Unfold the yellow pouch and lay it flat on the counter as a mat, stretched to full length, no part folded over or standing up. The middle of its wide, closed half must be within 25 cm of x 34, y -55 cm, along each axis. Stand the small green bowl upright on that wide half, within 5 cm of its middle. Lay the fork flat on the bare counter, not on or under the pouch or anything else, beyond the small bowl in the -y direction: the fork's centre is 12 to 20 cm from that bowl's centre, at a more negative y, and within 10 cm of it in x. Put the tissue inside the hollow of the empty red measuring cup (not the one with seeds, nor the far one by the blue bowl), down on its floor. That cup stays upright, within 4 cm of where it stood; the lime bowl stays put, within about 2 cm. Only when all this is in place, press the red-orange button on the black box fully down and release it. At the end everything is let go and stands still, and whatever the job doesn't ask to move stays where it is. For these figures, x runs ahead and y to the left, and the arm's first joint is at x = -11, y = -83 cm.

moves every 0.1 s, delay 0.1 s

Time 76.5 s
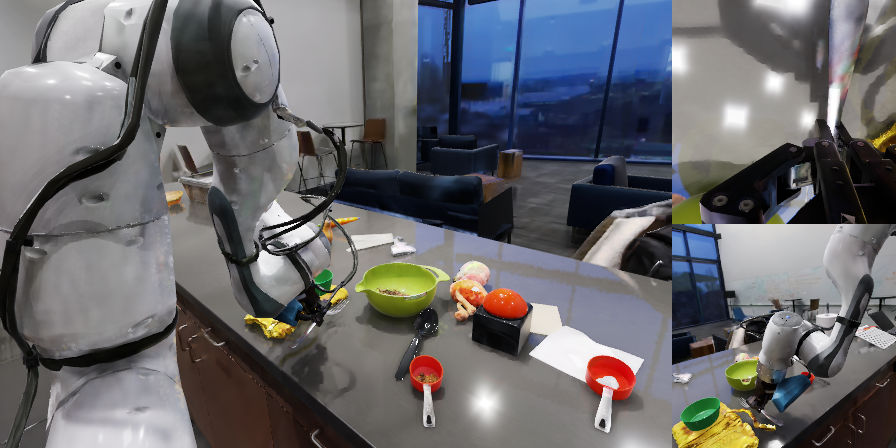C518 R483619439523592533419499558008e464483339

R509508518
R508506518
R508507518
R508507517
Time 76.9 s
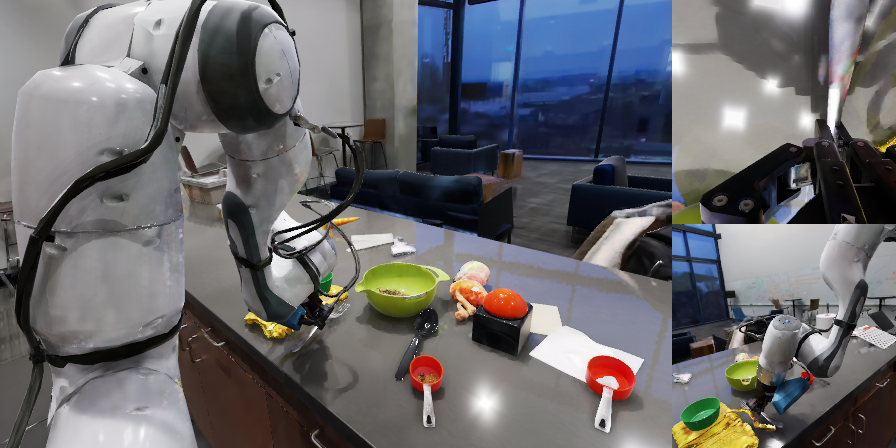C518 R484622440522592533419498558008e468484341

R508507517
R508506516
R508504516
R507501516501501497492
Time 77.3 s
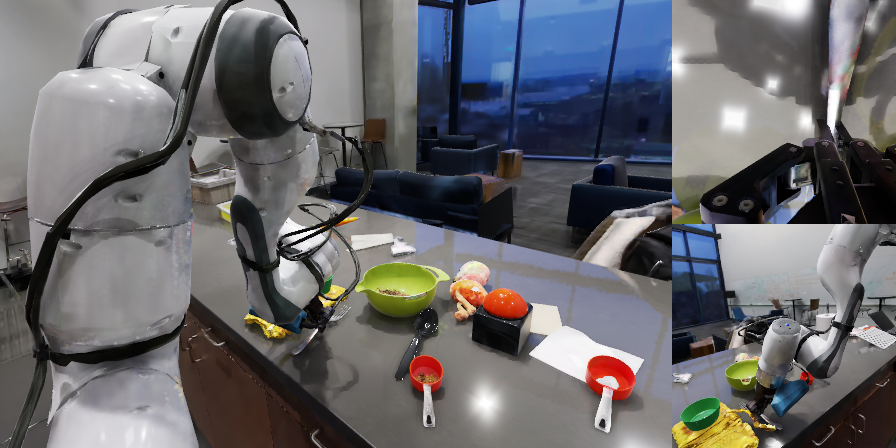C518 R484624440522592533419498559008e470485342

R507500516501501497492
R507499516501501497492
R507498515502501498492
R506499513
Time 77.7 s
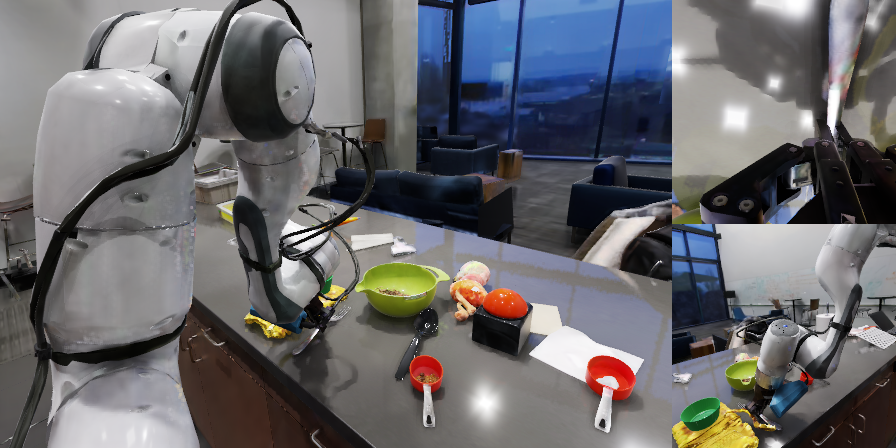C518 R485624442523591533419499559008e471486343

R504500509
R502502504
hold
R500500499500500500518
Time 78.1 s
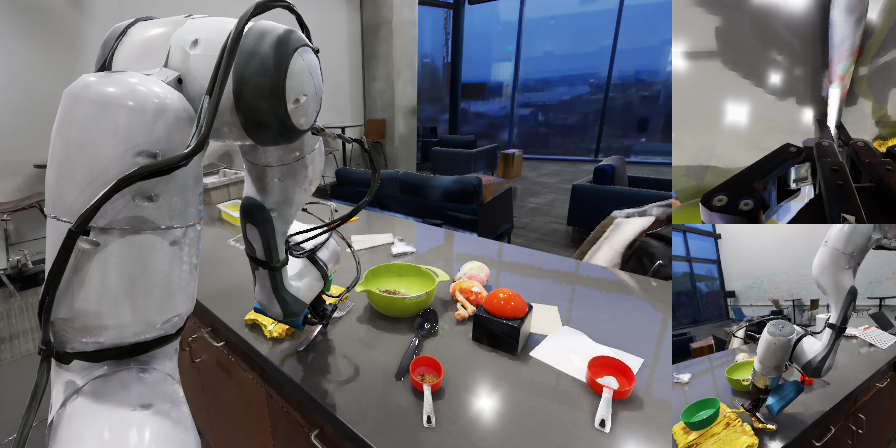C518 R486624444524591534420499559008e472487344

R500499498500500499518
R500498499500500499518
R500498498500500499508
R500498498
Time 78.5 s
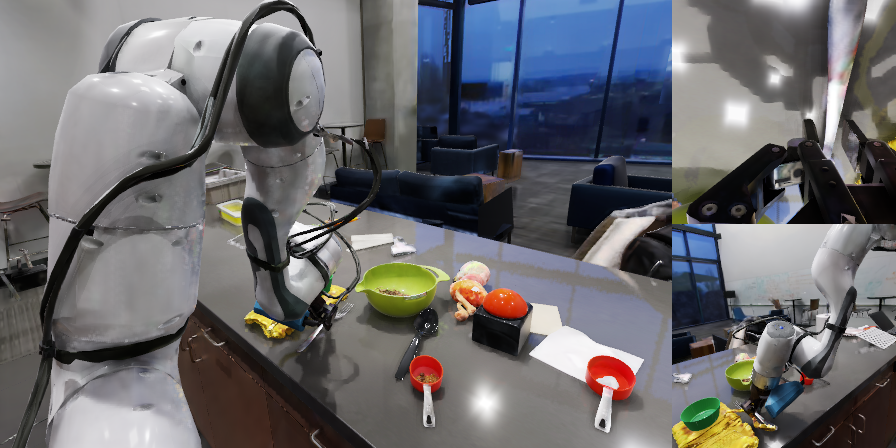C518 R486624444524591534419499559026e472487345

R501498498
R501498498
R501498498
R501498498
R500498498
R500499498
R500500498
R499500498
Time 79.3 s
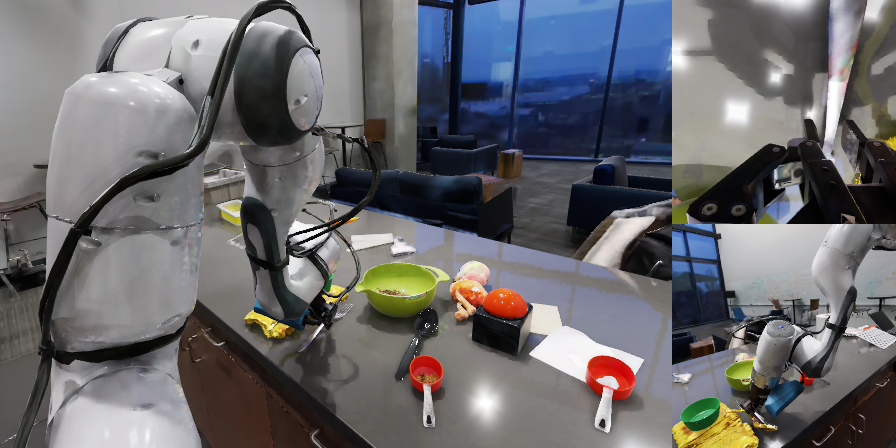C518 R486624445525591534420499559025e472487344

R499501498
R499501498
R499501498
hold
hold
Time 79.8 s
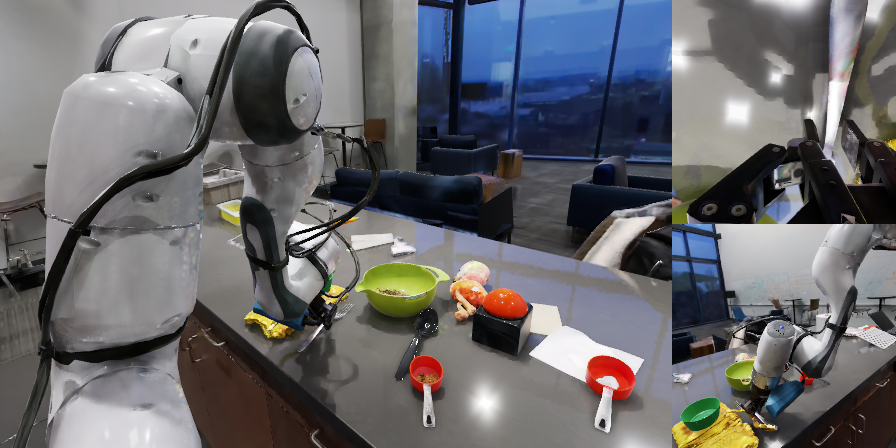C518 R486624444525591534420500559025e471487344

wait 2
R501478501
R501457502
R501444502
R501446499
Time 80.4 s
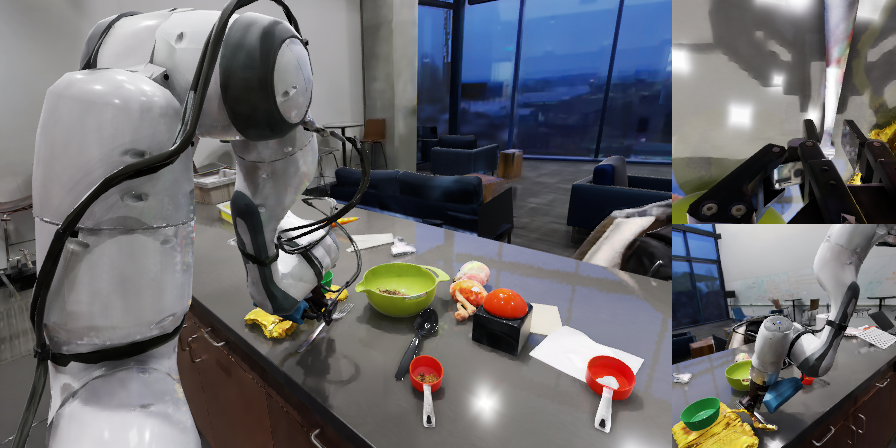C518 R486617446524591533421499561025e466484341

R503448495500497498500
R504460492500497499500
R517458492499498500500
R529454491498499501500
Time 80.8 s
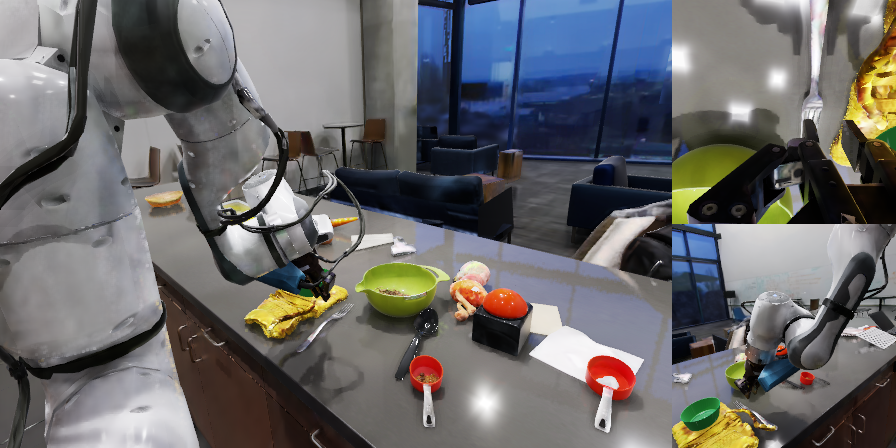C518 R487603446524591533421499561025e452480333

R540464490496499502500
R546475491495500503500
R547487493495500505500
R548497496494500506493
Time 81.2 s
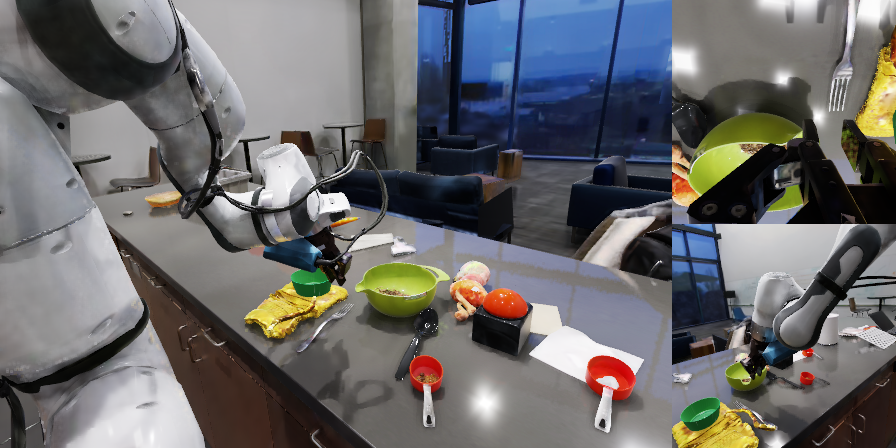C518 R500592441525592530423500563025e446479328

R548502498494499507493
R547505501494499508495
R549506502495500509500
R552507503495500509500
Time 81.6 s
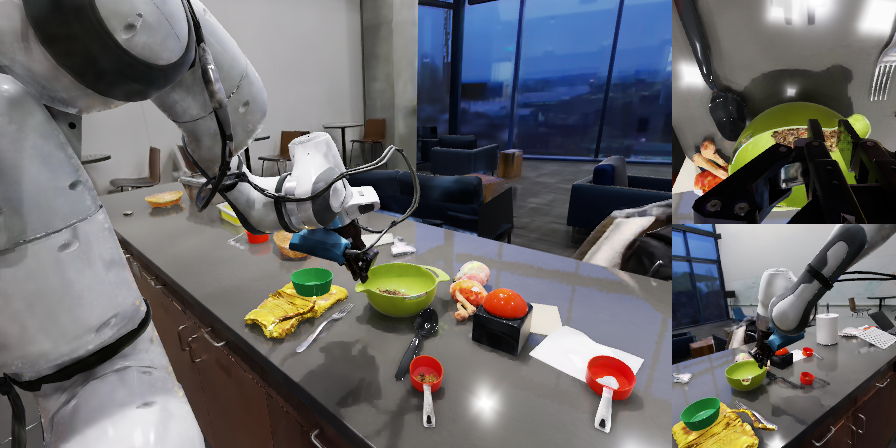C518 R513591438523594524424501565018e451479329

R553507503495500509500
R553507503495500509494
R553507503495500509494
R553507503496499509500
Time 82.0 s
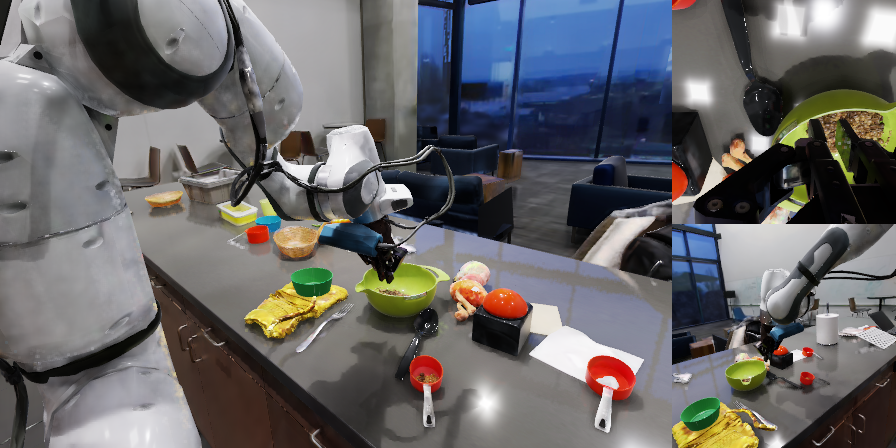C518 R525591436520596519426502567014e457480331

R554507503496499509500
R555508503496500509500
R555508503496500509500
R556508503496500509495
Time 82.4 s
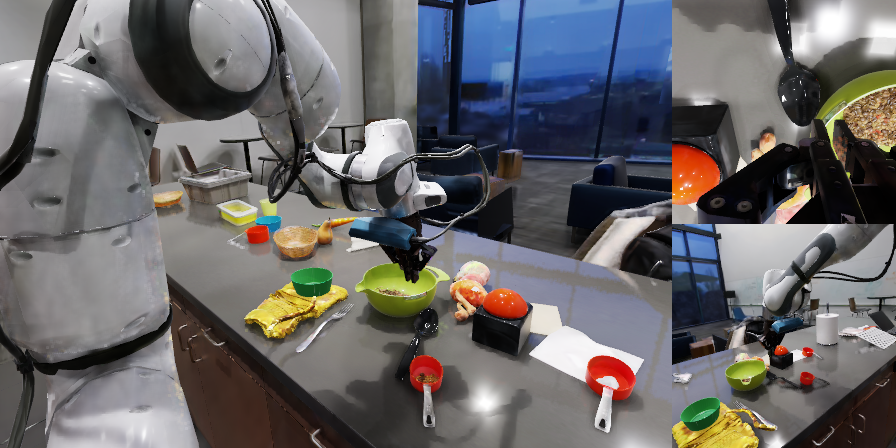C518 R541590433515598514428501570012e467482335

R557509502496499508495
R558509501496499508500
R559509501496499508500
R560509500495499507500
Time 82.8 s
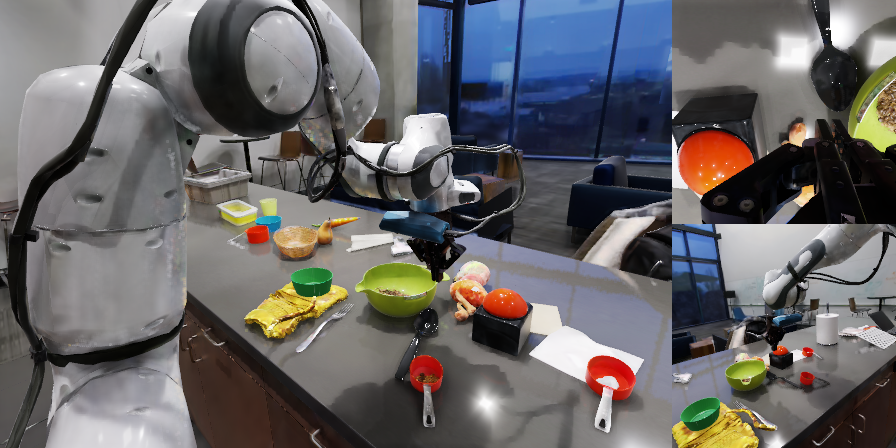C518 R555590431510599509430500572007e476486338

R560510500495499507500
R559510500496499507494
R555511501497499507494
R550511501497499506495
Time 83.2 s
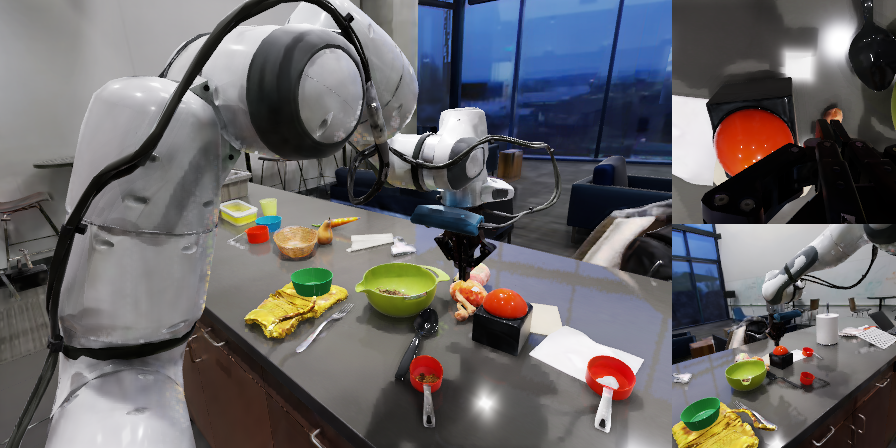C518 R567589430506600505432501573003e484491341

R543511501498498506500
R537511502498498505500
R529511502499498505500
R526511502499498504499
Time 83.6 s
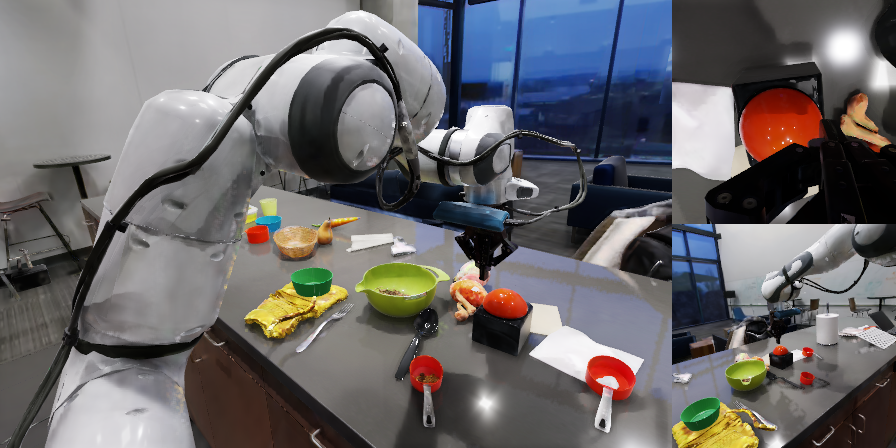C518 R576589429503600502433501574001e491496344

R524511501499497504499
R523511500499497504499
R523511500500497503499
R522512499500497503499
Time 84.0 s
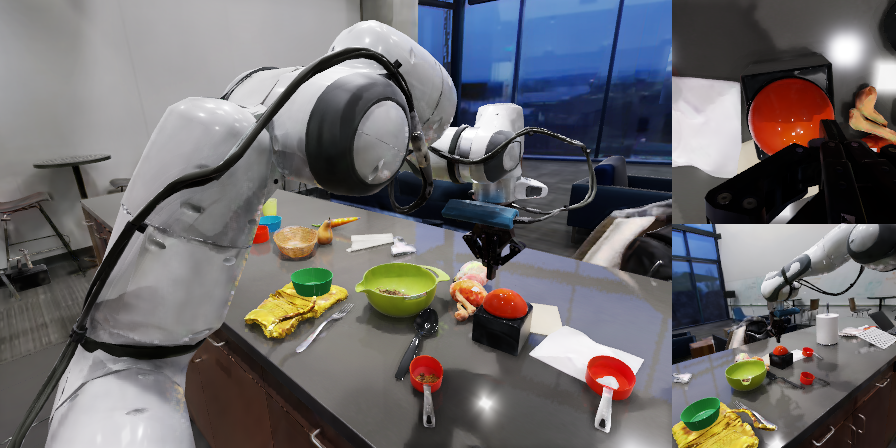C518 R580589429502600500434501575001e494499346

R522512499500497503499
R519512499499497503499
R517512499500497503499
R514512500500497503499
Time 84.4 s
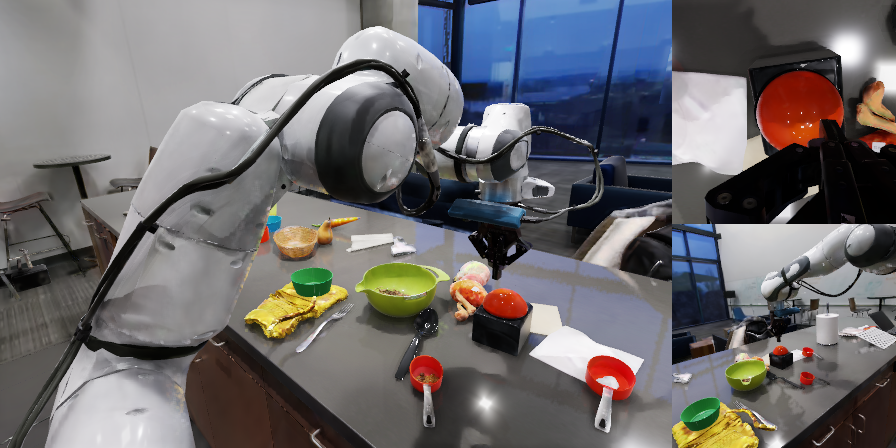C518 R582589429502600500434501575001e496501347

R513512500500497503499
R512511499500497503499
R511511500500497503499
R511510500501498502499
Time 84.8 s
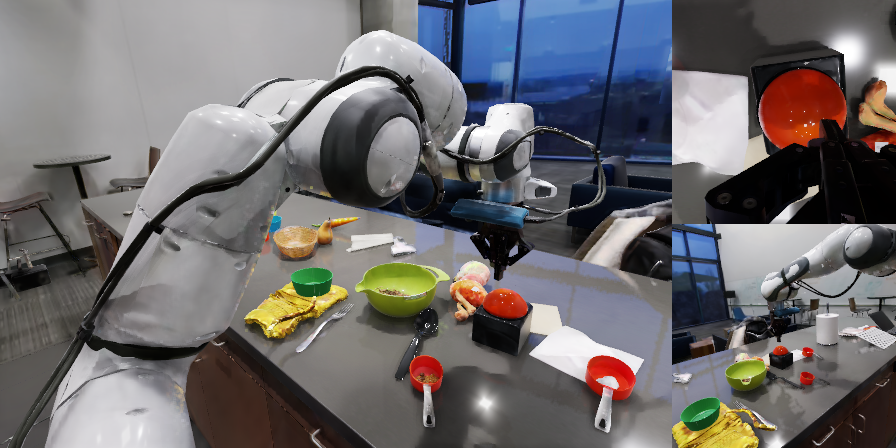C518 R583590429500600499433501574001e497503347

R508508501
R505504500
hold
R499496502
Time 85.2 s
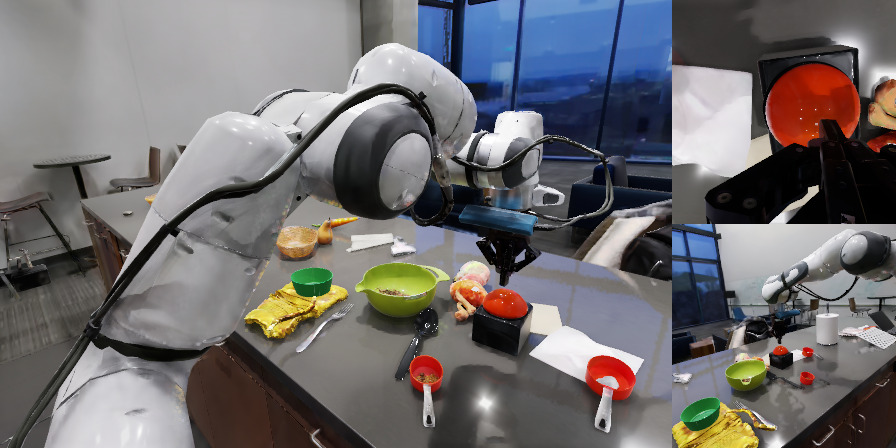C518 R586593428499600500432500573001e499505348

R497496502
R496497501
R495499500
R496499499
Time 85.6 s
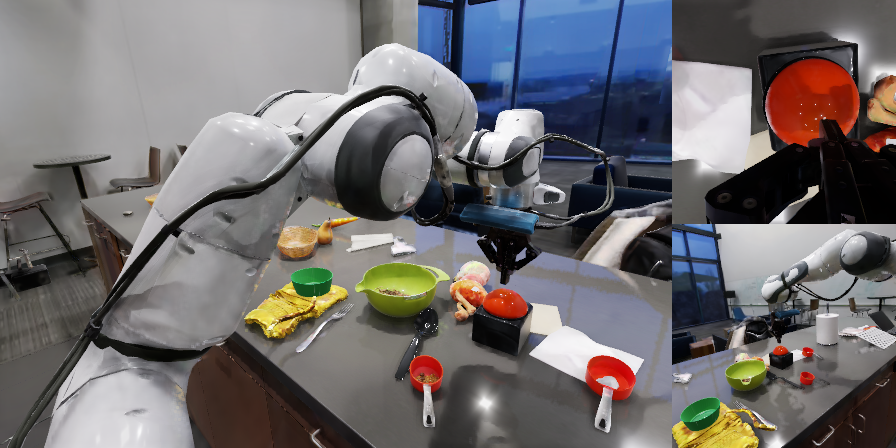C518 R586592429500600500432500573001e500505348

R497499498
R497499498
R497499498
R497499498
R497500498
R497500499
R497500499
R498500499
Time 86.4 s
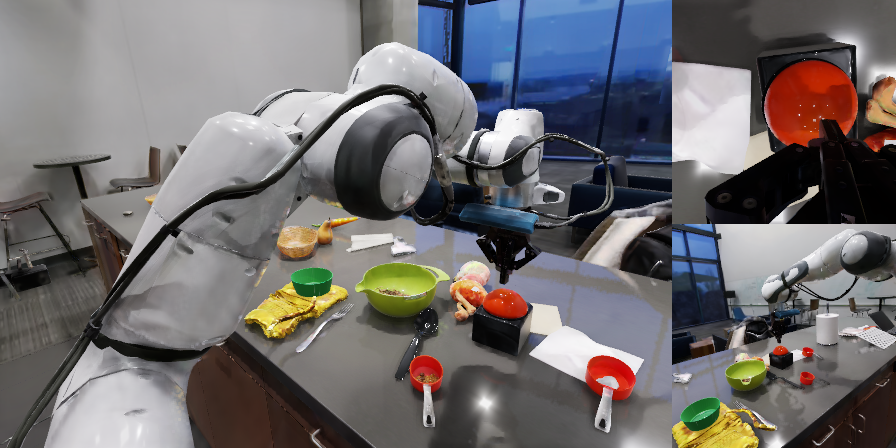C518 R586592429499600500432499573001e499505348

hold
hold
hold
hold
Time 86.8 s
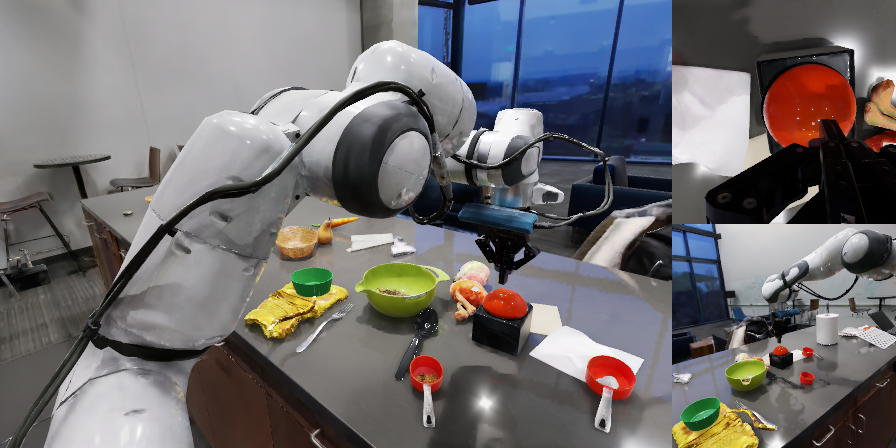C518 R585592428499600500432499573001e499504347

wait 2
R502503501
R504506501
R505508500
R507510501
R508511501
R508513503
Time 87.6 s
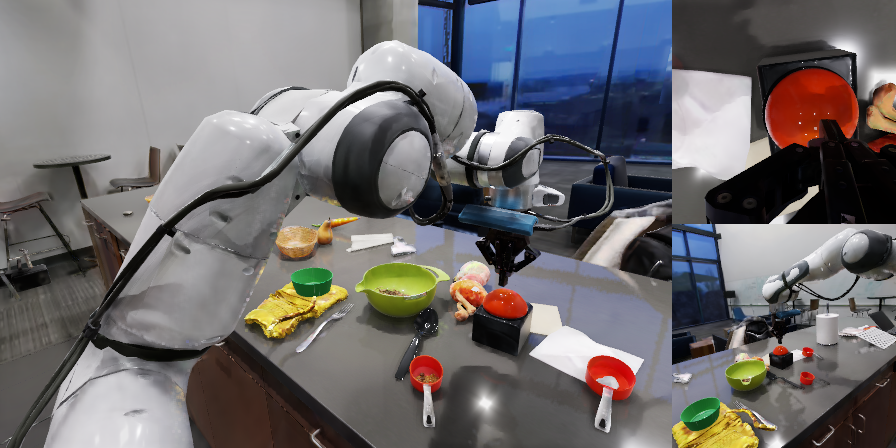C518 R585593427498600500432499573001e499504347

R508514504
R508515505
R508515505
R508515504
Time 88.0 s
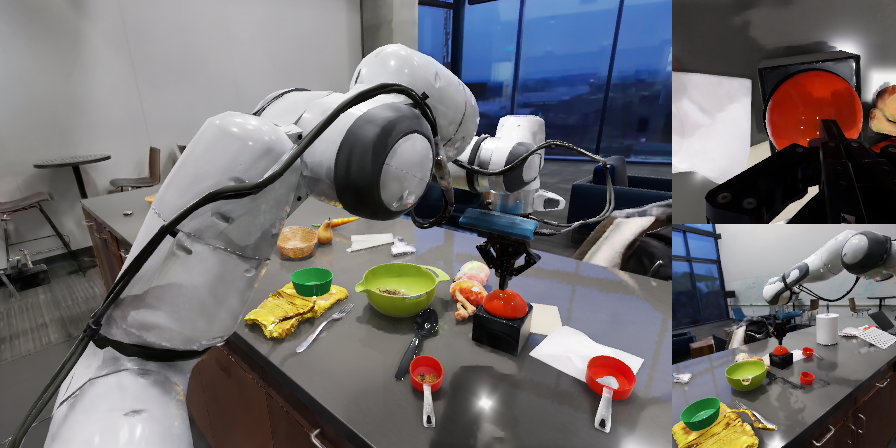C518 R585596427498600500432499574001e500505347

R508514504
R508515504
R508515504
R508516504
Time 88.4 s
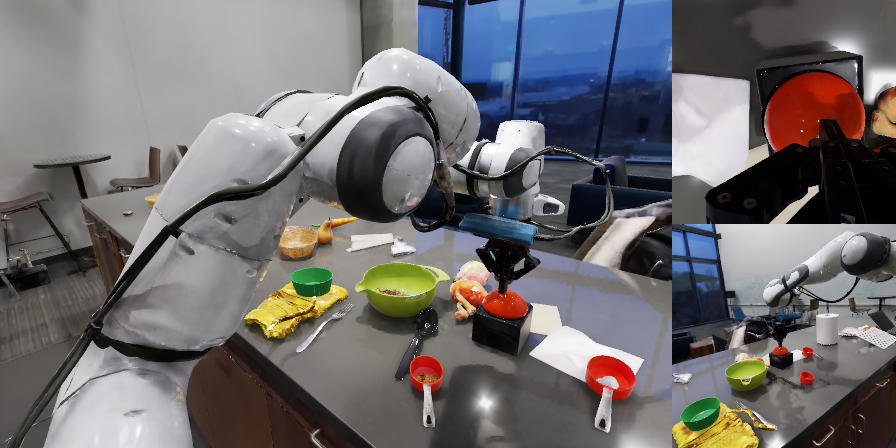C518 R585597427498600500432498574001e500505347

R508518504
R508520504
R508521503
R507524503
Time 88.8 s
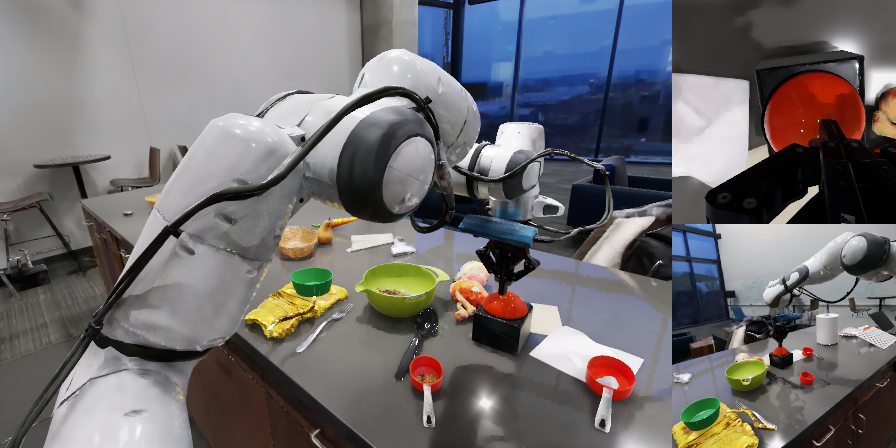C518 R585598428498600500432498574001e500505347

R507527503
R500500500500500500499
hold
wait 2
R499481498500500500515
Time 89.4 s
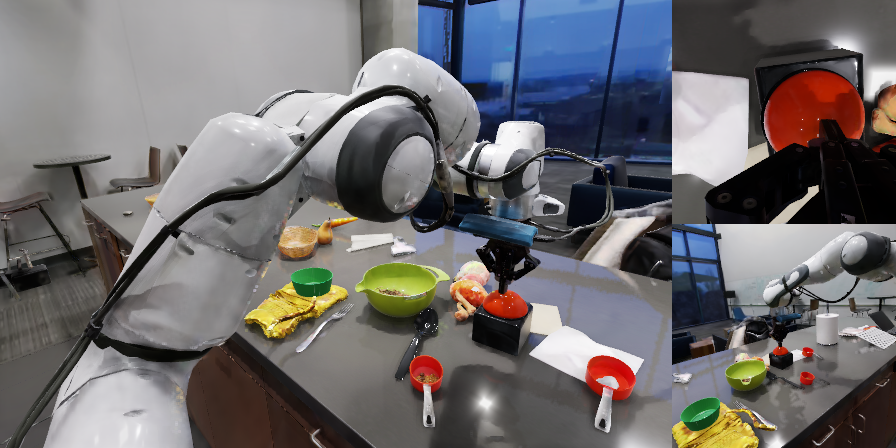C518 R585597428498600501432498574001e500505347

R498461497499500500515
R495441494499500500540
R493426491499499500540
R494435493500499500540
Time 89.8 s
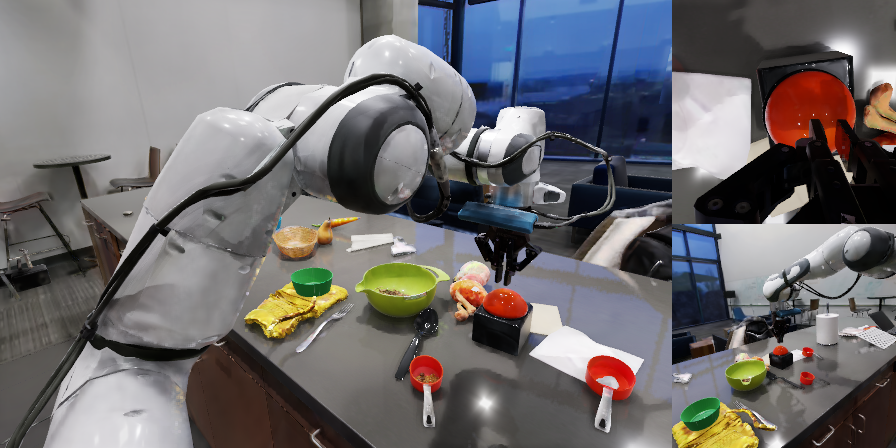C518 R584586426498600500433498574023e497502346

R495450494500499500540
R499473497500498500540
R502490499500498501540
R504498500500498501538
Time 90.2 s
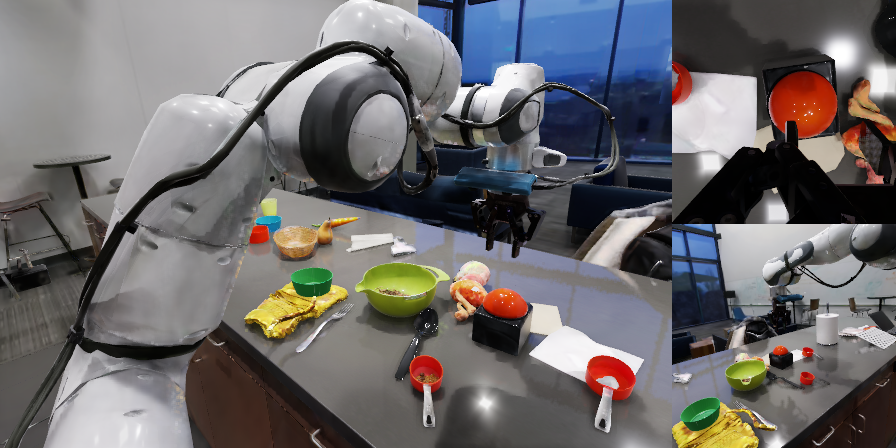C518 R582573425499600501433499575055e493498344

R505500501500498501528
R505500501500498501519
R505500501500498501510
R505500502
